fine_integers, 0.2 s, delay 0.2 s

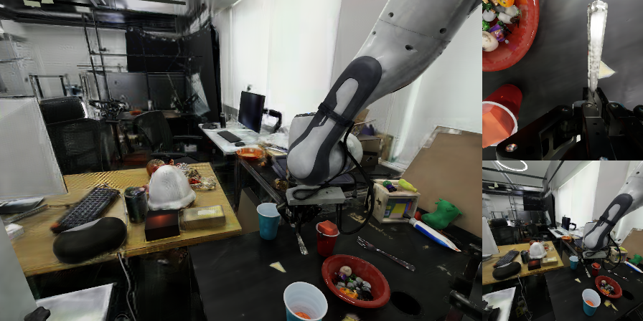R 568 69 156, 0 -2 -100, 60 80 -1, 7. Camera 237 577 592, 71 -61 -35, -65 -76 1
56759,6890,15640,9940,29711,-241,741

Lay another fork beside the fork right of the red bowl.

46700,-6674,18378,5101,30999,-62,0
